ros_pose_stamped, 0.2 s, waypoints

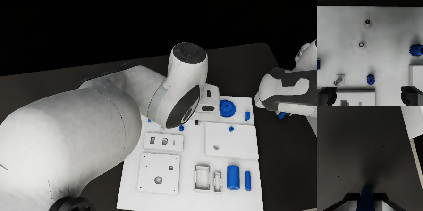R 505 -449 34, 0 -1 -100, -28 -96 1, 15. L 516 -126 65, 0 -1 -100, -27 -96 1, 78. Camera 143 7 765, 53 -9 -85, -18 -98 0
right_pose: {position: {x: 0.5054, y: -0.4491, z: 0.0336}, orientation: {x: 0.990, y: -0.139, z: 0.000, w: 0.004}}
right_gripper: {position: 0.0153}
left_pose: {position: {x: 0.5163, y: -0.1265, z: 0.0650}, orientation: {x: 0.991, y: -0.135, z: -0.001, w: 0.003}}
left_gripper: {position: 0.0780}

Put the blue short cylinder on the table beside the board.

right_pose: {position: {x: 0.5095, y: -0.4501, z: 0.0303}, orientation: {x: 0.991, y: -0.137, z: 0.001, w: -0.002}}
right_gripper: {position: 0.0000}
left_pose: {position: {x: 0.5171, y: -0.1273, z: 0.0627}, orientation: {x: 0.991, y: -0.133, z: -0.004, w: -0.001}}
